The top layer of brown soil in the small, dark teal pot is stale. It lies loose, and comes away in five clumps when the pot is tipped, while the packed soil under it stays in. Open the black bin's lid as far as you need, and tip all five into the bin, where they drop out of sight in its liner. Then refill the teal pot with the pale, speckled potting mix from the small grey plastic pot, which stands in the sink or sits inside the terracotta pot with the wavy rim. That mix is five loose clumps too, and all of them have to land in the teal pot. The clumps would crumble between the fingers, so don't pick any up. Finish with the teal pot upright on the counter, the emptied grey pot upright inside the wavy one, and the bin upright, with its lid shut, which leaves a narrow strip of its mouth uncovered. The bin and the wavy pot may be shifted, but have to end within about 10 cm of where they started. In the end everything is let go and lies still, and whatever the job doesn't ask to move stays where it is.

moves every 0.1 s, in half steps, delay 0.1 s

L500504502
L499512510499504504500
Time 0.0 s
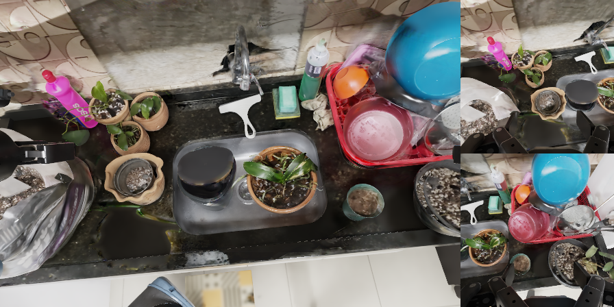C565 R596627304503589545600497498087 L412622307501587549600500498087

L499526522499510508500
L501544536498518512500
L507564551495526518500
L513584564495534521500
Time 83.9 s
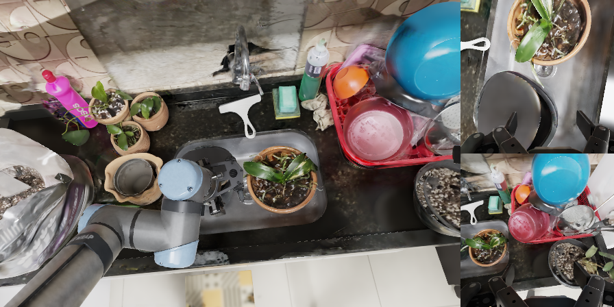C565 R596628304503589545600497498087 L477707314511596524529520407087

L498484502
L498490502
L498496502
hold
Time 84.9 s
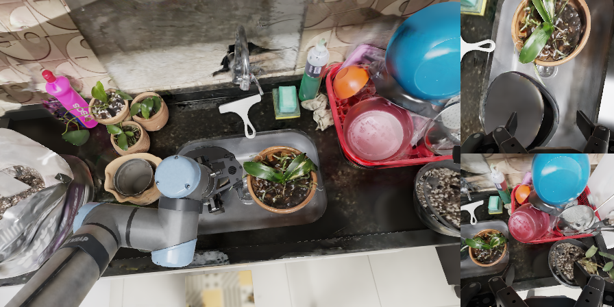C565 R596628304503589545600497498087 L476704315511596525530521407087

hold
hold
hold
hold
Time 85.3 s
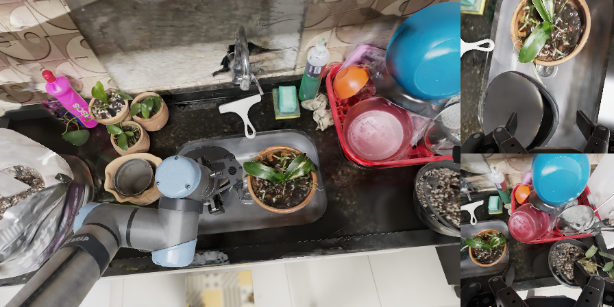C565 R596628304503589545600497498087 L476705315511596525530520407087

hold
hold
hold
hold
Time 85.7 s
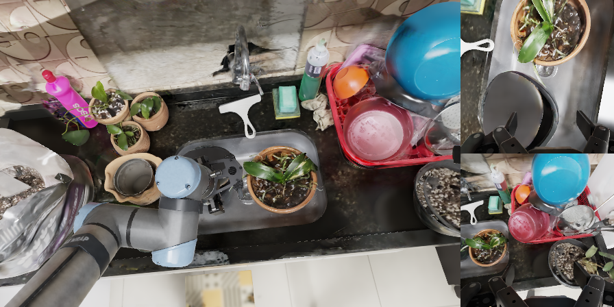C565 R596628304503589545600497498087 L476705315511596524530520407087

hold
hold
hold
hold
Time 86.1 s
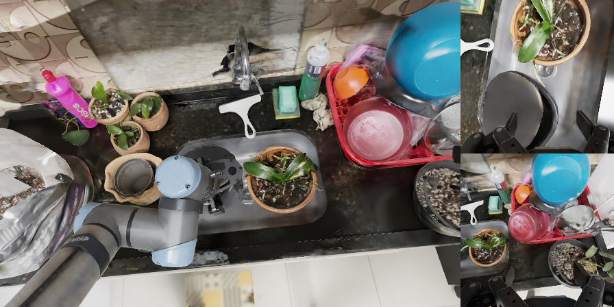C565 R596628304503589545600497498087 L476705314511596524530520407087

hold
hold
hold
hold
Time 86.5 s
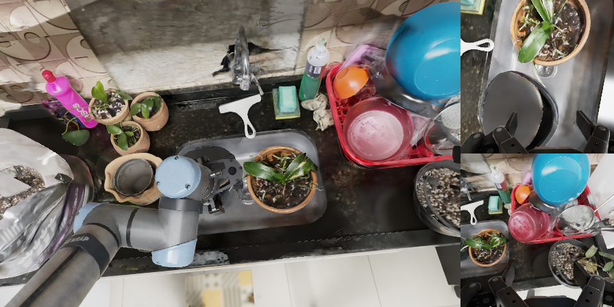C565 R596628304503589545600497498087 L476705314511596524530520407087

done
